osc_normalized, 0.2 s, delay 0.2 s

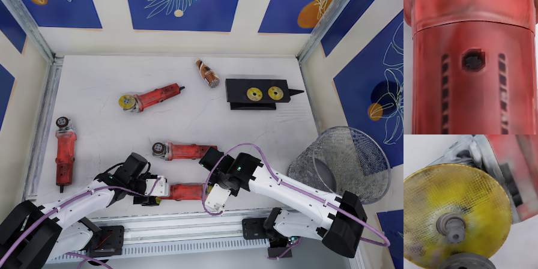R 146 -117 108, 6 8 -99, 45 89 10, 26. L 141 89 26, -3 -60 -80, -100 5 0, 49. Camera -18 23 925, 39 -10 -91, -6 -99 9

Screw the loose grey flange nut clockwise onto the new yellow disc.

[0.000, 0.000, 0.000, -0.003, -0.004, 0.000, 1.00, 0.000, 0.000, 0.000, 0.000, 0.000, 0.000, 0.87]
